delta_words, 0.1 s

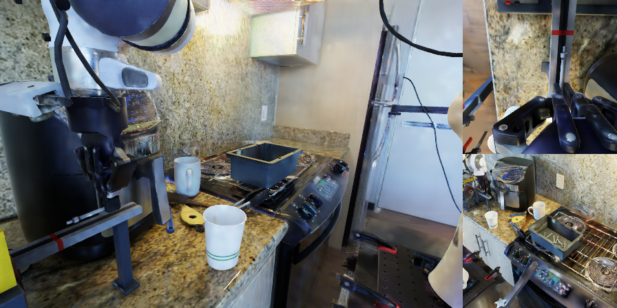R -188 171 324, 1 100 1, -83 0 56, 6. Camera 319, 1 25 97, 100 -3 0

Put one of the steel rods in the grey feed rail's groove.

R near 2 tipaway 0 close 5
